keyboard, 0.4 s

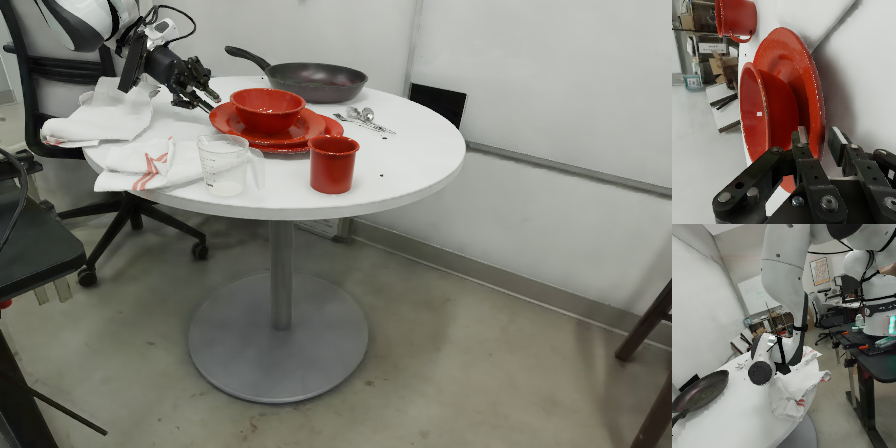R -260 300 987, 83 48 -28, -46 87 16, 27. Camera 357, 4 52 85, 100 -7 0

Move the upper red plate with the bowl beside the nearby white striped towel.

> d9 f5 w3 x1
